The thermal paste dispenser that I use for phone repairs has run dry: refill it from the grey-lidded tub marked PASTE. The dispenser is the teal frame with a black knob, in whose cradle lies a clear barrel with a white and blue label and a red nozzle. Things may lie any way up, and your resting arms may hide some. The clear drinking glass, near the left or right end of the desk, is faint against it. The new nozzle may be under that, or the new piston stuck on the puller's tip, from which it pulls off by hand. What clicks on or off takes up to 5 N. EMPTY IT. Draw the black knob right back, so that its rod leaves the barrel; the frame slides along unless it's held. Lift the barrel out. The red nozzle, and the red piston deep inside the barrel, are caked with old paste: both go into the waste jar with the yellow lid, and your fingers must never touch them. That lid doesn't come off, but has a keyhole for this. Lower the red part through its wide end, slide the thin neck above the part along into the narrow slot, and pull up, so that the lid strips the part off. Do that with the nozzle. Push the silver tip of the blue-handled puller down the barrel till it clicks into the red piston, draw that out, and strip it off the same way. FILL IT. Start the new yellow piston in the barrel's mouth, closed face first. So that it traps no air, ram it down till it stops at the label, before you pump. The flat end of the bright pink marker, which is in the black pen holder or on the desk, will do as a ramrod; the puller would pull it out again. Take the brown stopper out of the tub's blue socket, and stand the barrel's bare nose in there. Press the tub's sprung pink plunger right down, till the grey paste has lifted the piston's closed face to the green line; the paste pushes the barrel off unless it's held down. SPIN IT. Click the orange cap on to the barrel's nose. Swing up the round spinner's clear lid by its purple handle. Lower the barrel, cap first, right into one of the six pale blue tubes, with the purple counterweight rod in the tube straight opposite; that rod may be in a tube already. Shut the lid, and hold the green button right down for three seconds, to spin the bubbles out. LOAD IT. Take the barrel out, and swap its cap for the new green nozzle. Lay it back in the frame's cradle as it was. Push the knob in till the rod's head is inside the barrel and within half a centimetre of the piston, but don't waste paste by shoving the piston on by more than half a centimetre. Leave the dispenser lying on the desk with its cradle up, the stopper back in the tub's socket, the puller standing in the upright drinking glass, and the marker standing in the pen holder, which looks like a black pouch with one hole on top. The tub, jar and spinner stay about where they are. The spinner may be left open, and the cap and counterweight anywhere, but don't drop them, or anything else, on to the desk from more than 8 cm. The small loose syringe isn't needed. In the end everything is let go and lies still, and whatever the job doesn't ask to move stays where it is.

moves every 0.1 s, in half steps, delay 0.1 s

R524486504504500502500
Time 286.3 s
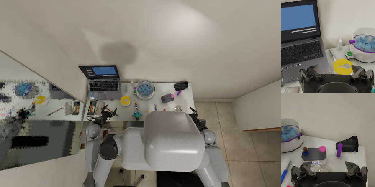C569 R597766318479555581596497527090e607695166 L433765320525557578596498471090e425721175

R546472508508500505500
R567468509508502505500
R569468510510502505500
R571466512510502505500
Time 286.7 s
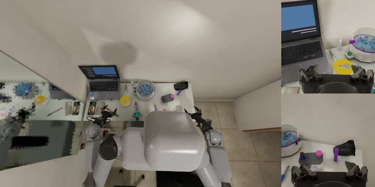C569 R605760320476550583596500528090e607695166 L433765320525557578596498471090e425721175

R573472512512502505500
R575472512516502505500
R573478510515502507500
R576488508521498510500
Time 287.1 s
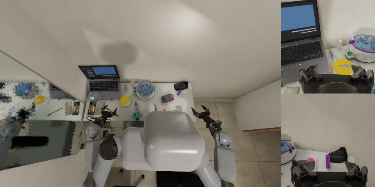C569 R619754322474541588596502527090e607697167 L433765320525557578596498471090e425721175

R578498504525496510500
R564510501517498509500
R533536495519496508500
R509558489526490506500
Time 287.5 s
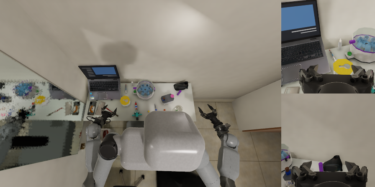C569 R631753323469524592595503531090e609704171 L433765320525557578596498471090e425721175

R505560486515494507500
R493556491510496505500
R473554492512494503500
R467566487512494505500
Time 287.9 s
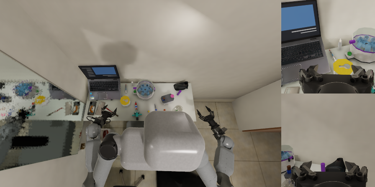C569 R629763321463512592593502537090e609713175 L433765320525557578596498471090e425721175

R463564489510494503500
R461562491508494503500
R456558493508494503500
R456560493506496500500
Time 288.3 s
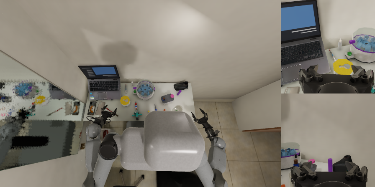C569 R622774318459505591591500541090e606721178 L433765320525557578596498471090e425721175

R454558492506496500500
R452558492506496502500
R452558494504496502500e454554520
R450556496504496502500e448556522
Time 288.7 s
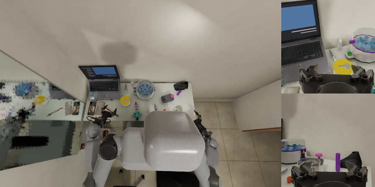C569 R611787316454502589589498546090e601729182 L433765320525557578596498471090e425721175

R458546501506498502500
R472532500
R476526500
R476526498502498500500e469526514
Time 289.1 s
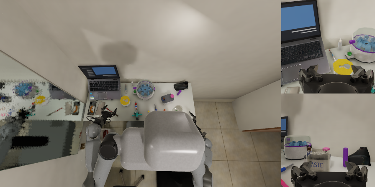C569 R604795315453499588588497547090e594737185 L433765320525557578596498471090e425721175

R476524498e469528516
R486518503502500500500
R486514501
R486512501
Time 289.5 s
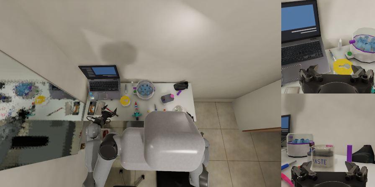C569 R600800315451499587587497549090e590740187 L433765320525557578596498471090e425721175

R488512499
R490510499502500500500
R490510499
R488510501
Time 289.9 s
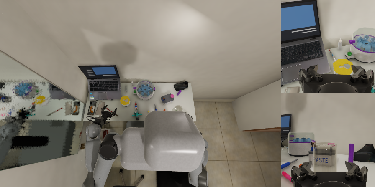C569 R598802315451498587587496549090e589741188 L433765320525557578596498471090e425721175

R490508499
R494504500
R496502500
hold
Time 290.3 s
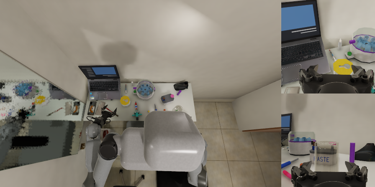C569 R597803315451498587587496549090e589742188 L433765320525557578596498471090e425721175

hold
R491502513
R484504527502498500500
R477502536
R479502536
R482502531
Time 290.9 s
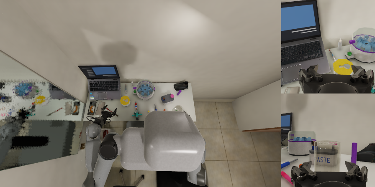C569 R594804319450498587587496550090e588744191 L433765320525557578596498471090e425721175

R488500519
R491500515
R491500515
R489498517
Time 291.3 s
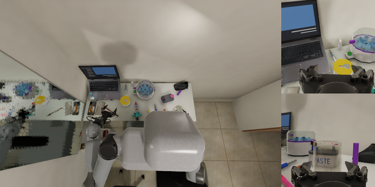C569 R592805323450498587587496550090e587745193 L433765320525557578596498471090e425721175

R491498515e487510509
R491500513e487510509
R495498510
R497498510
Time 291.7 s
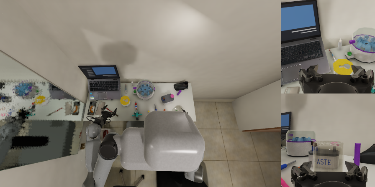C569 R590805326450498587587496550090e586747194 L433765320525557578596498471090e425721175

R495500510
R495498510
R496498506500500502460
R498500504500500500460
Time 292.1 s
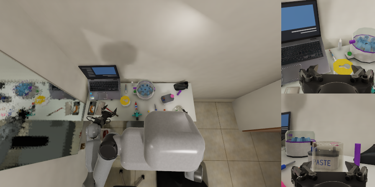C569 R589805327450498587587496550085e585747195 L433765320525557578596498471090e425721175

R500500502500500500460
R500500502500500500460
R498498502500500500460
R498498502
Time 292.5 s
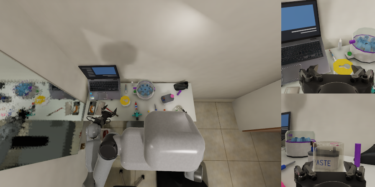C569 R589805327450498587587496550081e585747194 L433765320525557578596498471090e425721175

R500500500
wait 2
R500470500
R500442500
R502406504504500494490
R503388508505500490490
R508400523508498477490
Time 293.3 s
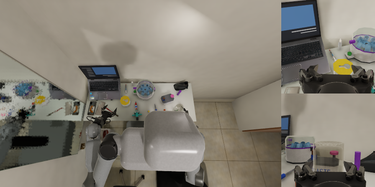C569 R589792328450499587587495550081e586743189 L433765320525557578596498471090e425721175

R511422535511496465490e533476487
R515432541511496461490e538482497
R511436539511494461490
R511444537513496461490
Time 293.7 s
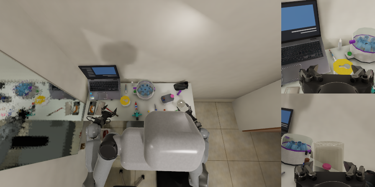C569 R591778335449506586582472551081e590739186 L433765320525557578596498471090e425721175

R513452535513496461490
R513454533513496463490
R513454533513496461490
R512458531513498461490
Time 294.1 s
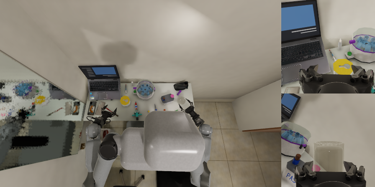C569 R593771341449515585569448550081e593739188 L433765320525557578596498471090e425721175

R512460529515498463490
R512464527515496463490
R514468527513496461490e521498510
R512468527513496461490e521496508
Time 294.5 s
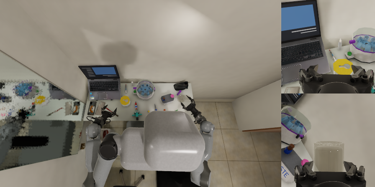C569 R595766346453522585550427547081e594740189 L433765320525557578596498471090e425721175

R508472523513496463490
R510476521513496463490
R510476521513496463490
R510478521513496463490e518492501
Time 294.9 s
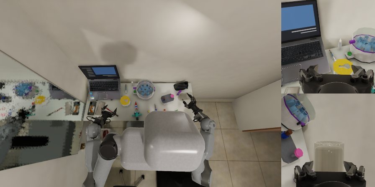C569 R596763350458529586525413542081e596740191 L433765320525557578596498471090e425721175

R511480519515496463490e524486498
R507490513511496463490
R505496510511496463490
R505492512513496463490e523482494
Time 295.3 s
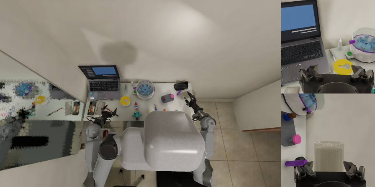C569 R599762352465534587498407535081e599739191 L433765320525557578596498471090e425721175

R507494513513496465490e533474493
R504504506509494463490
R506506504509496463490
R506504504511496463490e519482491
